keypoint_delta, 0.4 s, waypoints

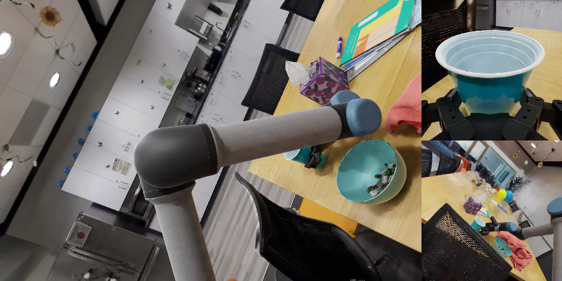R -245 518 800, -76 37 53, 58 0 82, 75. Camera 568, -40 21 90, 46 89 0

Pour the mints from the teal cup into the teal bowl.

R498501501494501492506501508
